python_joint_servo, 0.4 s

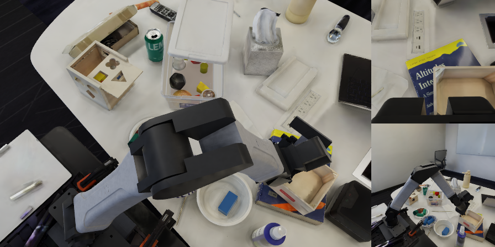R joints -34 131 76 3 -20 -24, 432 -245 120, 67 -3 -74, -6 -100 -1, 3. Camera 77 -204 836, 35 29 -89, 65 -76 1
arm.servo_j([-0.602, 2.289, 1.320, 0.048, -0.356, -0.417])
arm.gripper.move(0.003)

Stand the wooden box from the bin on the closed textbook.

arm.servo_j([-0.610, 2.368, 1.335, 0.127, -0.388, -0.445])
arm.gripper.move(0.000)
